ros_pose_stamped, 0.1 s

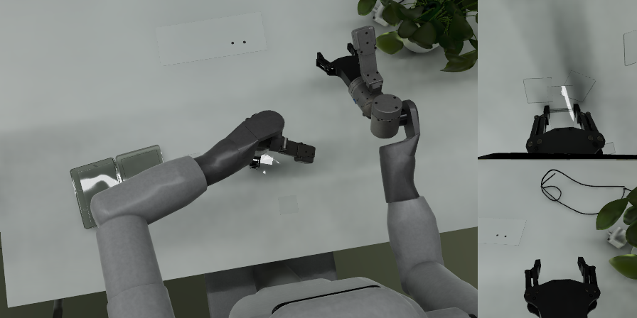R 574 -217 114, 81 13 -58, 14 -99 -2, 72. L 372 10 13, 0 0 -100, -95 31 0, 46. Camera 220 83 1131, 13 -2 -99, -16 -99 0
right_pose: {position: {x: 0.5743, y: -0.2171, z: 0.1138}, orientation: {x: -0.887, y: -0.059, z: -0.457, w: 0.041}}
right_gripper: {position: 0.0724}
left_pose: {position: {x: 0.3718, y: 0.0104, z: 0.0132}, orientation: {x: 0.588, y: -0.809, z: -0.002, w: 0.001}}
left_gripper: {position: 0.0464}

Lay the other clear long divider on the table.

left_pose: {position: {x: 0.3719, y: 0.0115, z: 0.0133}, orientation: {x: 0.589, y: -0.808, z: -0.001, w: 0.001}}
left_gripper: {position: 0.0375}
